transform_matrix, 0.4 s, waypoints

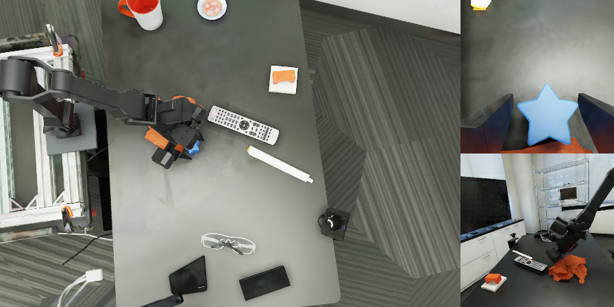R 343 -116 26, 47 -40 -79, -65 -76 0, 58. Camera 409 -340 1125, 3 17 -98, 99 -15 0
matrix: 0.595 -0.653 0.468 0.343 -0.514 -0.757 -0.403 -0.116 0.618 -0.001 -0.786 0.026; gripper: 0.058

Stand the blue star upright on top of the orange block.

matrix: 0.592 -0.654 0.472 0.346 -0.514 -0.757 -0.404 -0.117 0.621 -0.003 -0.784 0.021; gripper: 0.026
